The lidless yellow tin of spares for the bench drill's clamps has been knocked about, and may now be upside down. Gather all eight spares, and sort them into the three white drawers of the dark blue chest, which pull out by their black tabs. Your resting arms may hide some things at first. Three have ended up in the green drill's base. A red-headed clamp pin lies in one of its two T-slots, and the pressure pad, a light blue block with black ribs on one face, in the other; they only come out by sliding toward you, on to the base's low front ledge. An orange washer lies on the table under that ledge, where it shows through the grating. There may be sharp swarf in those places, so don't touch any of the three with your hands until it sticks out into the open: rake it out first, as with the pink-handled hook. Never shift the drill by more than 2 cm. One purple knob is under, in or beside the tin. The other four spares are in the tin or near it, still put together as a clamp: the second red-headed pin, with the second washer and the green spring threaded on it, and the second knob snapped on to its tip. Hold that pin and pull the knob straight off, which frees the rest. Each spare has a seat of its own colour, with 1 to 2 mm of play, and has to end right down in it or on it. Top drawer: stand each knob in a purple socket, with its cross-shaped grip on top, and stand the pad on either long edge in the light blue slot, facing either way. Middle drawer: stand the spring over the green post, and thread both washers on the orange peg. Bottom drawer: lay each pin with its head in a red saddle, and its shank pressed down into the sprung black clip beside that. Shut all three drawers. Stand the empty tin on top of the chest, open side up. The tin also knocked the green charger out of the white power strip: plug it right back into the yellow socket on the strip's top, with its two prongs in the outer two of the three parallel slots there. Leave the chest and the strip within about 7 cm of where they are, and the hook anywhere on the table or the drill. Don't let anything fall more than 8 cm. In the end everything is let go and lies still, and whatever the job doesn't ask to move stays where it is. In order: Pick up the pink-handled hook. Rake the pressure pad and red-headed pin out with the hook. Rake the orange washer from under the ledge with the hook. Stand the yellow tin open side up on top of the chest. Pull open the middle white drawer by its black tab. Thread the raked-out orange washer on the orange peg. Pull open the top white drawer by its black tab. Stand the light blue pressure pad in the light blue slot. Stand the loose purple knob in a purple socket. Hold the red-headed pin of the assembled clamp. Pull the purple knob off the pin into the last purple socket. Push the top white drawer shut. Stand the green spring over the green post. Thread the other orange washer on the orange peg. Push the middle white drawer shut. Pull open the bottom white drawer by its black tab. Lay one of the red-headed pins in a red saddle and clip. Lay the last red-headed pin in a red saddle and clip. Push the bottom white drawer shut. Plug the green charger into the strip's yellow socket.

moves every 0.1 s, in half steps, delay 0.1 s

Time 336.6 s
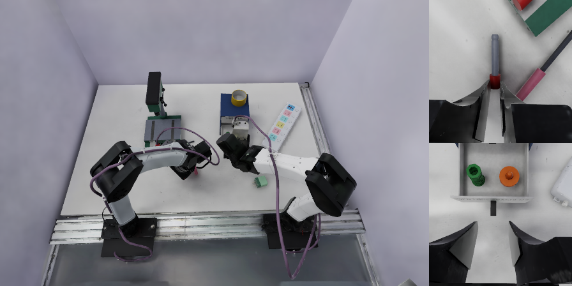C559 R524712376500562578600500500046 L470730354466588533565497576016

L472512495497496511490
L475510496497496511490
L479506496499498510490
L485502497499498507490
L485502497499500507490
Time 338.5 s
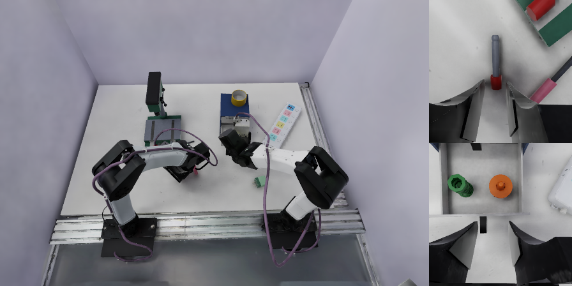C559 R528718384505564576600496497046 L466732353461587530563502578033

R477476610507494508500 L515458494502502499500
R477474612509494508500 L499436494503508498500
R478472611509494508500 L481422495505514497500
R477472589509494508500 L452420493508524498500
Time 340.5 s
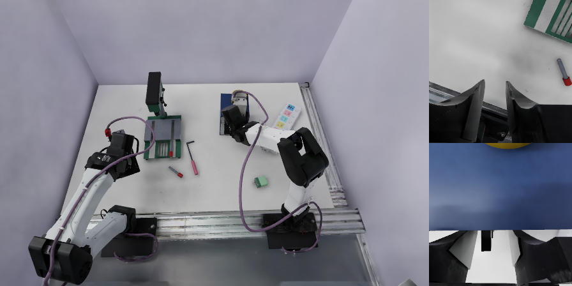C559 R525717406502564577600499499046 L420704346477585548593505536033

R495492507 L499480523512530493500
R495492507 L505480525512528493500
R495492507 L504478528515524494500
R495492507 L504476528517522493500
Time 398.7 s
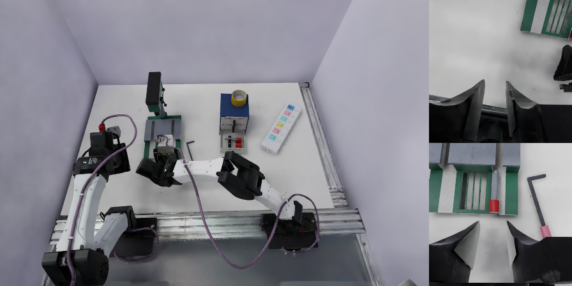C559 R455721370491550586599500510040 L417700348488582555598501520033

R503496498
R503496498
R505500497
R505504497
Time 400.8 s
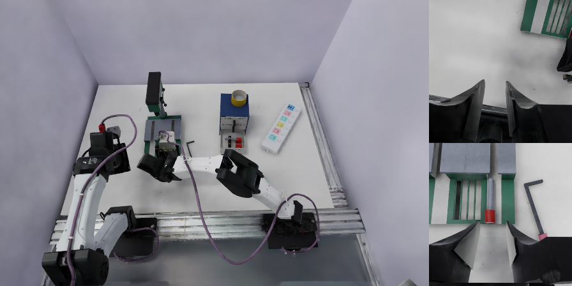C559 R456723375494550586600498507040 L417700348488582555598501520033

R489526529
R486522524
R486516520
R485514518
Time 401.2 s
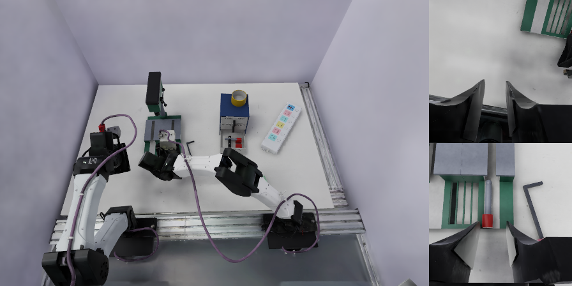C559 R456725376495551586600497507040 L417700348488582555598501520033

R487514517
R487514517
R490514515
R494510510
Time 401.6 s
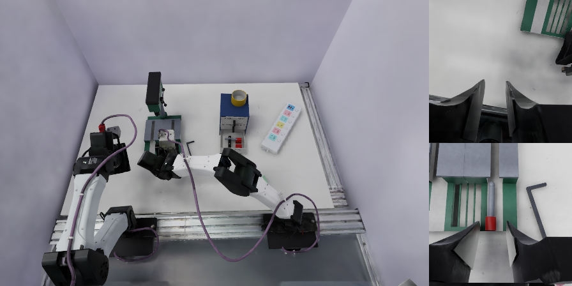C559 R455726378495551586600499507040 L417700348488582555598501520033

R498504504
R497498499
R497496499
R499496498
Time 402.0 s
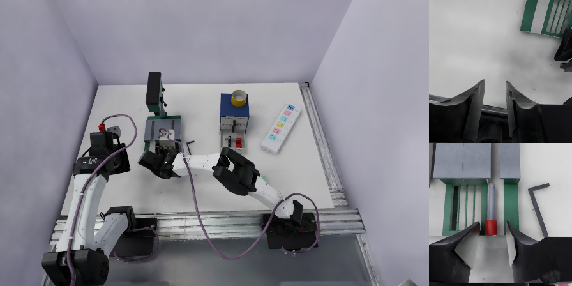C559 R455727379495551586600499507040 L417700348488582555598501520033

R499496498
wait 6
R498496492
R493496488
R493496488
R498498492
R502504492
R504508491
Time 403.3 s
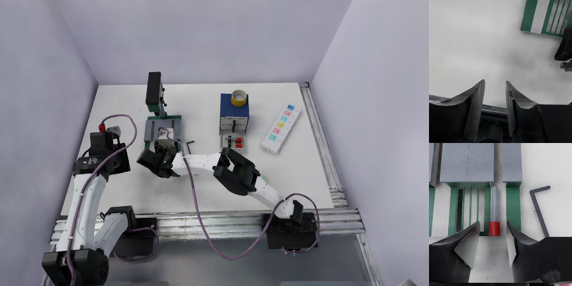C559 R454725379494551586600500507040 L417700348488582555598501520033

R504508491
R502508492
R502506492
R501506493
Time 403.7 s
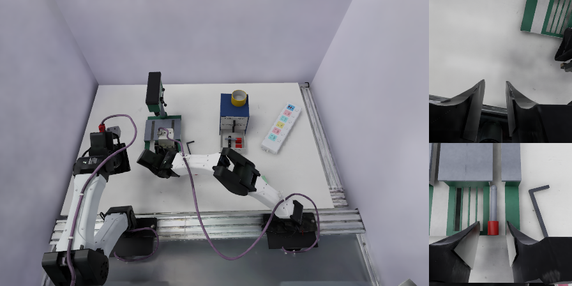C559 R454725378495551586600499507040 L417700348488582555598501520033

R502506496
R502504499
R504504502
R504504502
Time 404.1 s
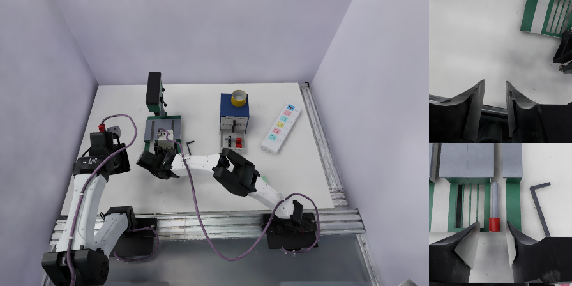C559 R454726377494552586600500507040 L417700348488582555598501520033

R504502502
R504500502
R504500502
R504500502
R504500502
hold
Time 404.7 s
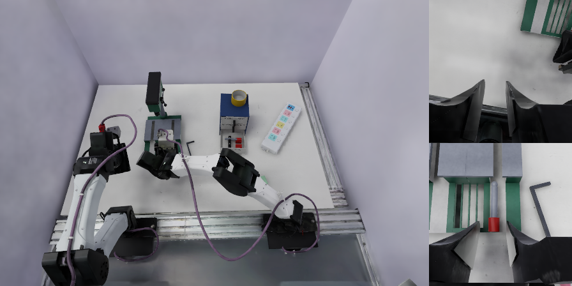C559 R454726378495551586600499507040 L417700348488582555598501520033

hold
R501500502503500501460
R501500502503500501460
R501502502503500501473
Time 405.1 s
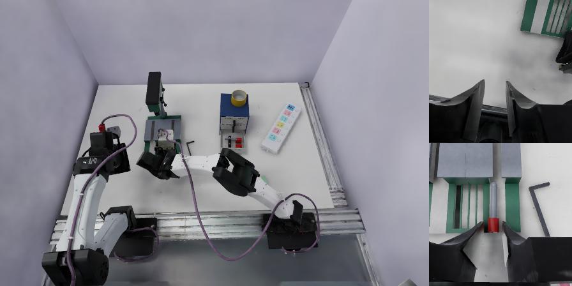C559 R454726378495551586600500506015 L417700348488582555598501520033

R503502501500500500486
R503502501500500500486
R502502499499500498486
hold
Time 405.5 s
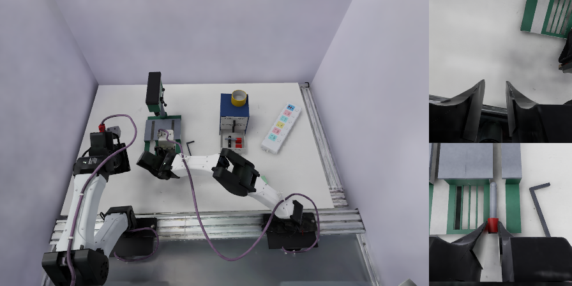C559 R454726378495550586600500506015 L417700348488582555598501520033

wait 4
R503478489
R504456479
R526434481497488499490
R542412485497476502490
R560404496497460506490
R552392510497450515490
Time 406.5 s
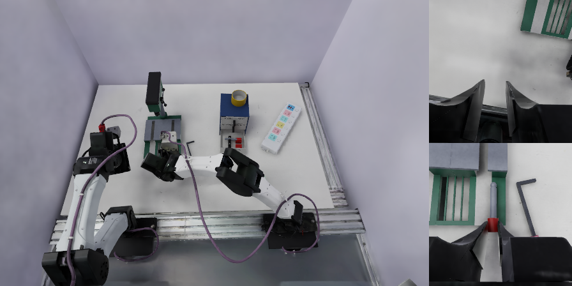C559 R464724373494553584599491512015 L417700348488582555598501520033

R517406522498458522490
R512422530498454522490
R514438524499448519490
R539454512496438514490
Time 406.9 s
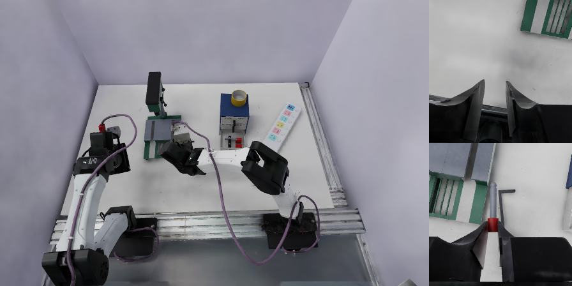C559 R473716376479556580596495529015 L417700348488582555598501520033

R548440519498434517490
R538426522499430523490
R531426519502428524490
R530436513503424521490
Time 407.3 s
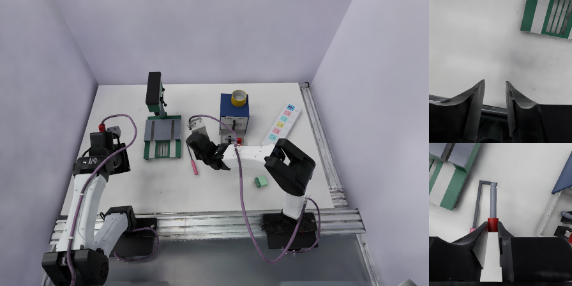C559 R488714380462561570587498550015 L417700348488582555598501520033

R532446507502422520490
R537454504504420519490
R540456502504420519490
R542458497504420519490
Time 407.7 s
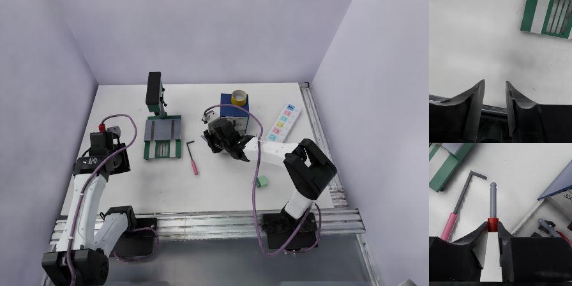C559 R500713384444563554572503569015 L417700348488582555598501520033

R543462494504418519490
R548470487503416517490
R549472486503416517490
R549474488503416517490
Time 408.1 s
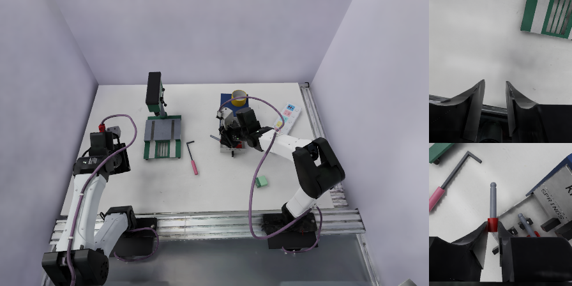C559 R513715385431564535551509586015 L417700348488582555598501520033

R545476495502416520490
R522476490502434520490
R520486482500440521490
R512488477501446522490
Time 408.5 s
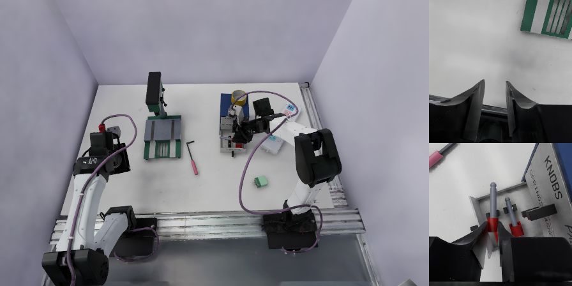C559 R524717387425564514528511595015 L417700348488582555598501520033

R514486488501450522490
R514484497501460522490
R508484493502470524490
R496480493504476523490
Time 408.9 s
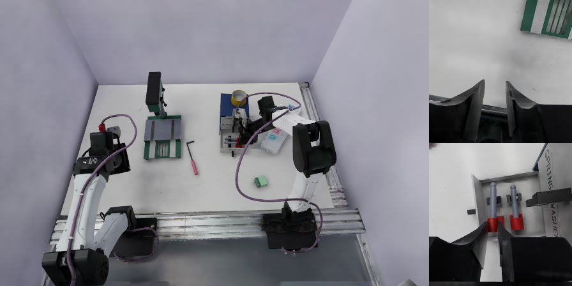C559 R529720387424565499511514598015 L417700348488582555598501520033

R490480494504482523490
R485474502504486523490
R484478504501492522490
R486482503498494522490
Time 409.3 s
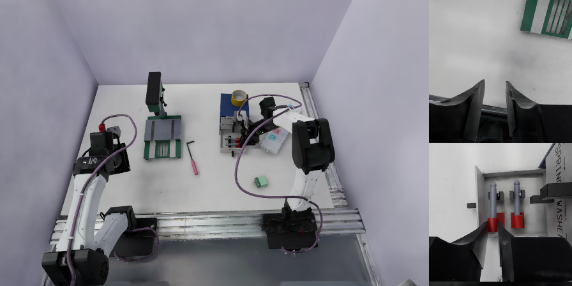C559 R529721386423563496504511599015 L417700348488582555598501520033

R489488504498496522490
R489492504499498519490
R489492504499498519490
R487488501498498517490
